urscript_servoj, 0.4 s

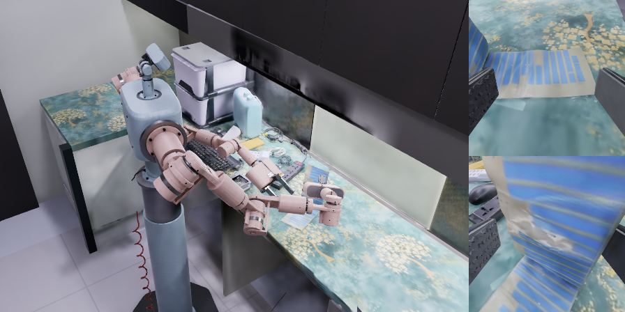R joints -53 89 125 -55 40 95 -89, 635 -207 112, 33 80 -50, 90 -43 -10, 82. L joints -110 -107 151 -71 -10 33 0, 503 -173 71, 40 -79 -47, -89 -45 0, 82. Camera -258 -1453 1292, 31 76 -56, 93 -38 0
servoj([-0.9260, 1.5511, 2.1884, -0.9647, 0.6998, 1.6562, -1.5526]) # right
rq_move(1) # right
servoj([-1.9234, -1.8630, 2.6344, -1.2416, -0.1799, 0.5744, 0.0010]) # left
rq_move(1) # left

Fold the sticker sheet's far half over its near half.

servoj([-0.9427, 1.5409, 2.1613, -1.0328, 0.7104, 1.7010, -1.6018]) # right
rq_move(0) # right
servoj([-1.9047, -1.8251, 2.6438, -1.3785, -0.1482, 0.6712, -0.0301]) # left
